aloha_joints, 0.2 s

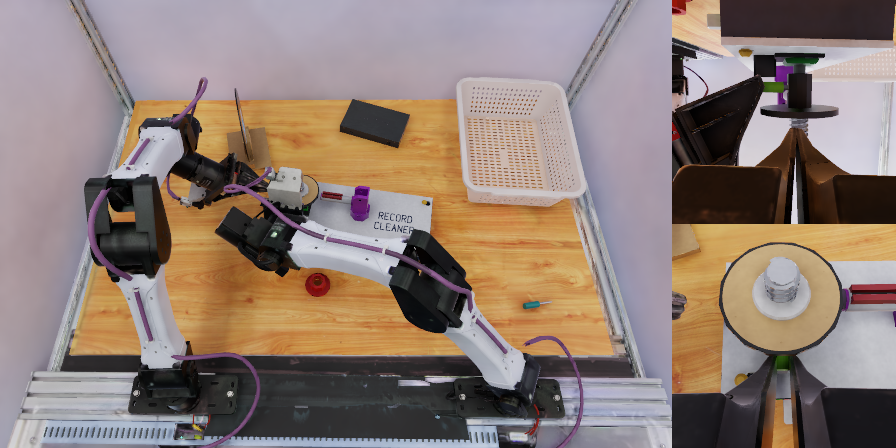R joints 65 133 112 -41 63 57, 344 107 121, 89 -18 -41, -19 -98 4, 9. L joints 2 118 92 -67 47 -85, 387 173 148, 0 -73 -68, 100 -1 1, 0. Camera -171 17 974, 50 1 -87, 1 -100 0
[0.040, 2.053, 1.606, -1.168, 0.819, -1.491, 0.00, 1.137, 2.329, 1.958, -0.713, 1.100, 0.997, 0.11]

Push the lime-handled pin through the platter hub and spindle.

[0.040, 2.053, 1.606, -1.168, 0.819, -1.491, 0.00, 1.153, 2.325, 1.976, -0.777, 1.110, 1.005, 0.00]
